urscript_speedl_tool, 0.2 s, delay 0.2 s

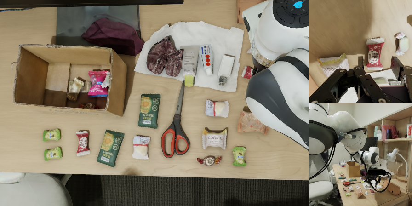R 141 808 219, 1 100 0, -41 1 -91, 49. Camera 868, -15 97 17, 99 15 0

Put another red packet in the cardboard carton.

speedl(in_tool([-0.002, 0.001, 0.044, 0.01, -0.01, 0.00]), a=5)
rq_move(114)
